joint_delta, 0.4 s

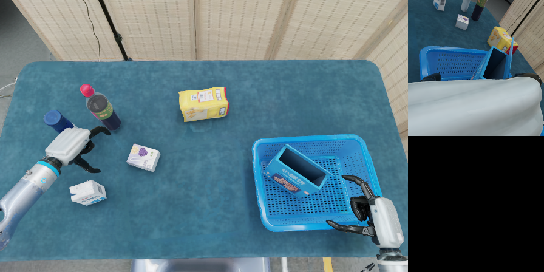R joints 3 -71 3 -92 -90 88 28, 317 -339 200, 42 84 -35, 88 -27 40, 105, tips -19 68 139, -24 159 138, -30 78 90, -45 81 82, -56 79 62. L joints -39 -62 -6 -87 73 43 -18, 445 284 135, 0 -63 -78, 98 -16 13, 97, tips 15 70 138, 26 154 139, 27 77 85, 41 83 72, 57 79 64. Camera 229 -7 838, 36 0 -93, 2 -100 1

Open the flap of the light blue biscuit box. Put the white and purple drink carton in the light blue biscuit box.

R483475492492509498583500 L431382532703630439305497t500500500
